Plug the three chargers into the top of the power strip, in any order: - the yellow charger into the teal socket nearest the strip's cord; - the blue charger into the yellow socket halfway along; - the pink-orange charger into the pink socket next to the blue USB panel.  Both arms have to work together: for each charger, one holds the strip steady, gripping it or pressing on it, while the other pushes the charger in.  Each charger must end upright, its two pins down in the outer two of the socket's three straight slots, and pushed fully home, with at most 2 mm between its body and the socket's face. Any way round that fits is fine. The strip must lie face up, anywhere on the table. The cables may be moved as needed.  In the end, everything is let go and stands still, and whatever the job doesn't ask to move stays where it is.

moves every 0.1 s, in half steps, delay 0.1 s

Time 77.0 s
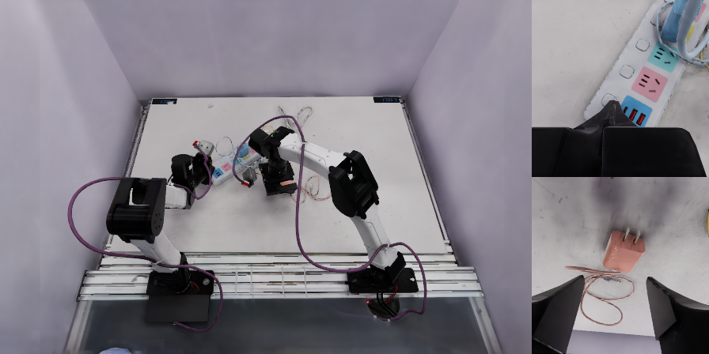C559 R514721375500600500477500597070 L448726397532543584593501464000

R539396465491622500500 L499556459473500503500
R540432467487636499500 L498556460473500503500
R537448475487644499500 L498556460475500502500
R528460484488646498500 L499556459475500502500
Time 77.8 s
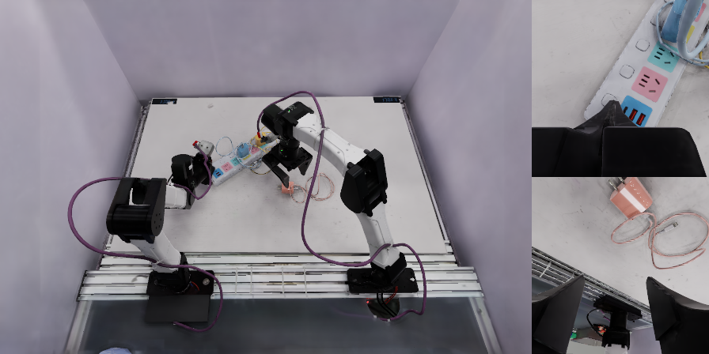C559 R518706371495600496574506567070 L448726397532543584593501464000

R502490504489648500500 L498556460473500503500
R496492511490648502500 L498556460473500503500
R491490519494648502500 L499556459473500503500
R486492528494648502500 L499556459473500503500
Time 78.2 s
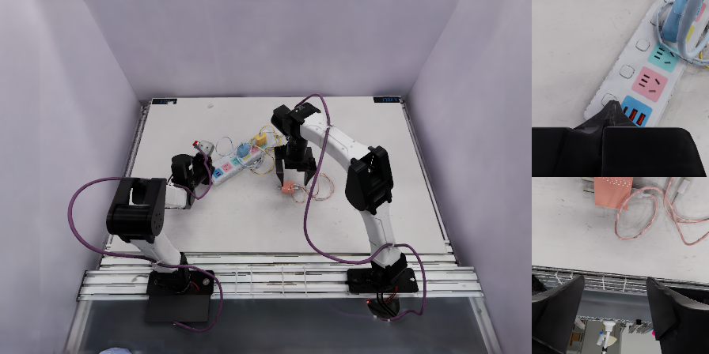C559 R519709369494599490600506498070 L448726397532543584593501464000

R482498534494648502500 L498556460473500503500
R481508537492648501500 L498556460475500502500
R482518538492648501500 L498556460473500503500
R483520540494634501500 L499556459473500503500
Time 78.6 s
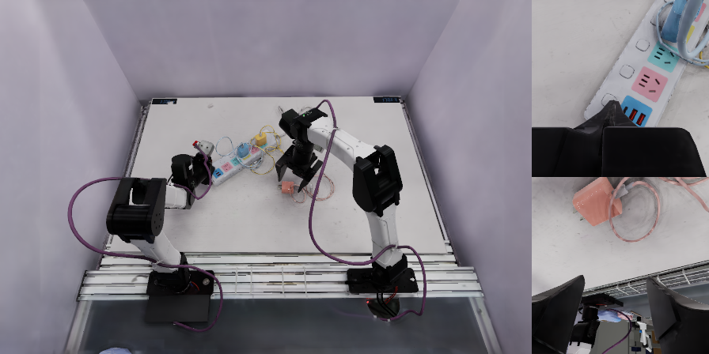C559 R516714370490599489578501437070 L448726397532543584593501464000

R485518541496618502500 L499556459473500503500
R490514542501586502500 L498556460473500503500
R494512537503558503500 L498556460473500503500
R499498533506536504500 L498556460473500503500
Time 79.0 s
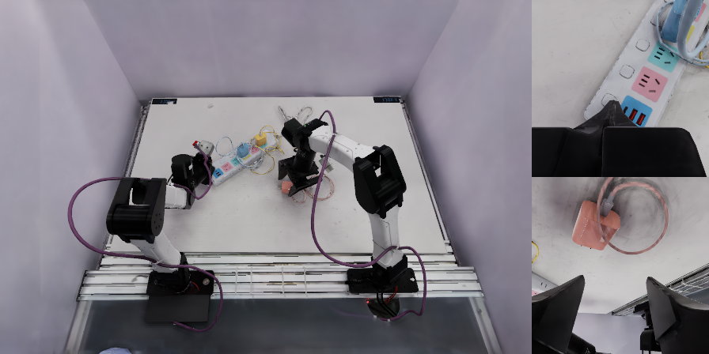C559 R514721371487599489542495409070 L448726397532543584593501464000

R503488527507522501500 L499556459473500503500
R507484521507516501500 L499556459473500503500
R512482517506512499500 L498556460473500503500
R513484514504510498500 L498556460473500503500
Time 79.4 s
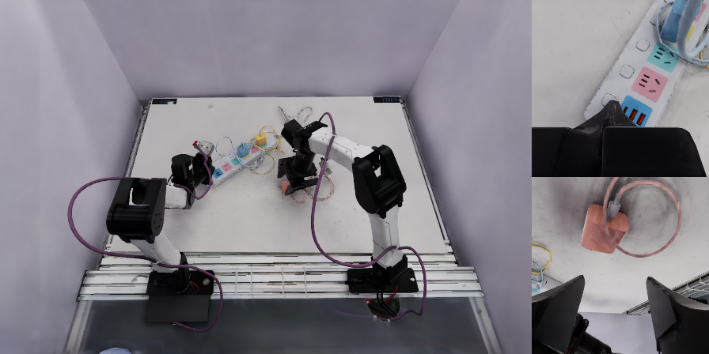C559 R512722373484598492532497405070 L448726397532543584593501464000

R514482511504510498500 L498556460473500503500
R512482512504508498500 L498556460473500503500
R509482511506506499500 L499556459473500503500
R505486507 L499556459473500503500
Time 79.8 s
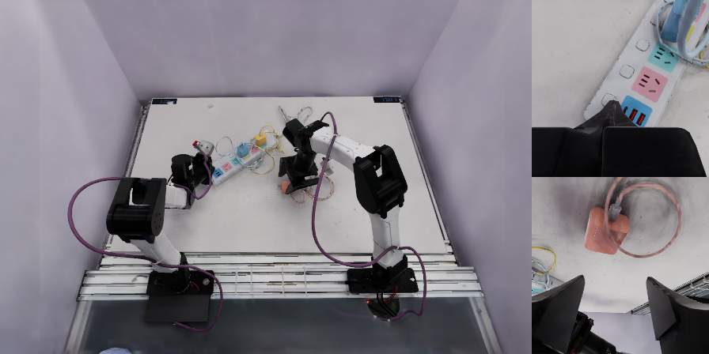C559 R513722374484598492528497404070 L448726397532543584593501464000

R503494503 L499556459473500503500
L498556461475500502500
R502508499 L498556461475500502500
R501508497 L499556459473500503500
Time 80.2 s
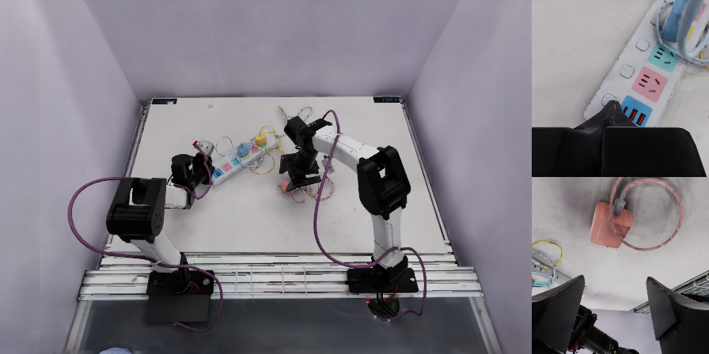C559 R514719375483598495527500404070 L448726397532543584593501464000

R501508497 L499556459473500503500
R501506497 L499556459473500503500
R501516502497504499510 L498556460473500503500
R502526506497510499510 L498556460473500503500
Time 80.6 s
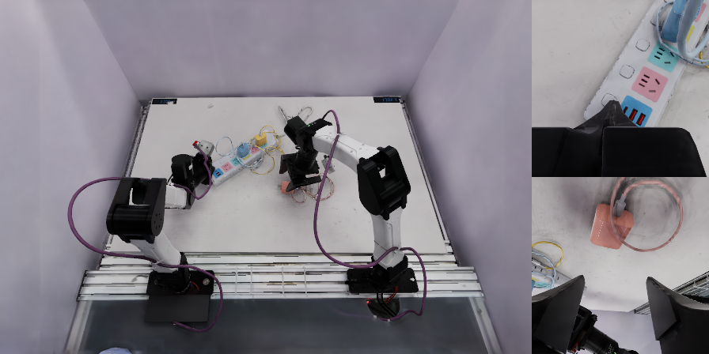C559 R514719375484599495527500404071 L448726397532543584593501464000

R505534511497520499508 L498556460473500503500
R504540518497530499500 L498556460473500503500
R504548524498532501500 L499556459473500503500
R503552527500530500500 L499556459473500503500
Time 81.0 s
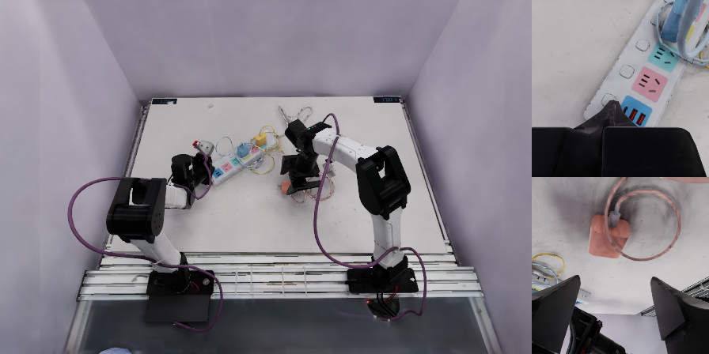C559 R515723376484599495519498402079 L448726397532543584593501464000

R502554525500524500500 L498556460473500503500
R500552520500516500500 L498556460473500503500
R498552516500508500500 L500556461475500502500
R500550511 L499556459473500503500
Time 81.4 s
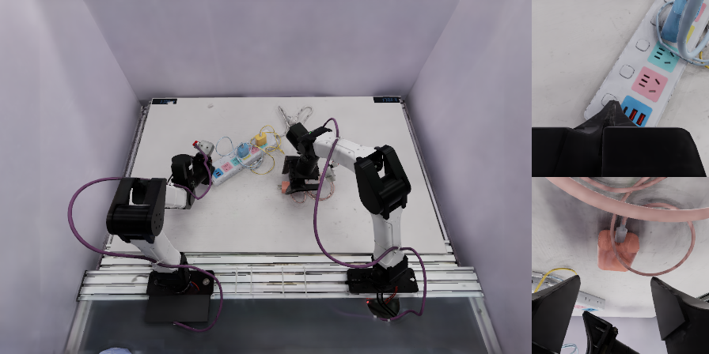C559 R515727378483599498508500400079 L448726397532543584593501464000

R501548508 L498556460473500503500
R502544506 L498556460473500503500
R502544504 L500556461473500503500
R503544503 L499556459475500502500
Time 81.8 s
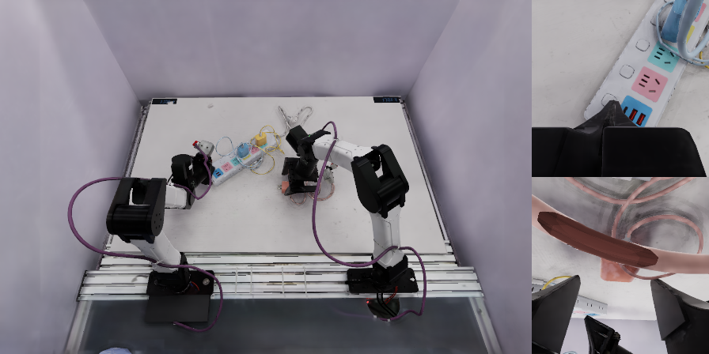C559 R515731379482598499508501400079 L448726397532543584593501464000

R503542503495502498500 L498556460475500502500
R504536500495502498500 L498556460473500503500
R504530500495502498500 L498556461473500503500
R504528500 L499556459473500503500
